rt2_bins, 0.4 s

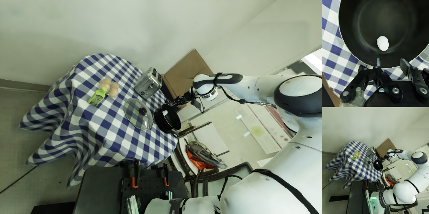R 621 -186 163, 4 2 -100, -25 97 1, 48. Camera 74 422 461, 64 -63 -45, -15 -67 73

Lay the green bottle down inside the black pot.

0 102 212 128 155 102 185 133
